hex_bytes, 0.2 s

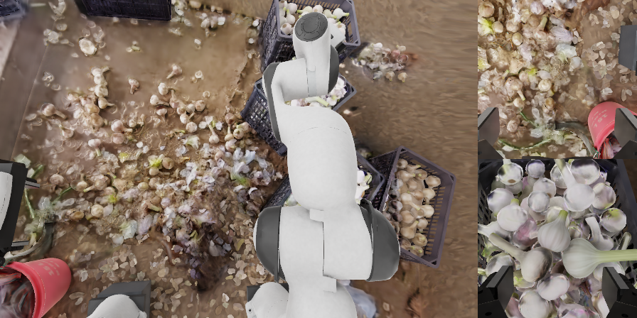R 357 667 495, 44 85 28, 60 -5 -80, 65. L -294 437 7, -2 100 -3, 3 -3 -100, 85. Camera 1067, 13 96 25, 99 -14 0

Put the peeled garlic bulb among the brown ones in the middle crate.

8047FE8028008008003C7800800800800800800001
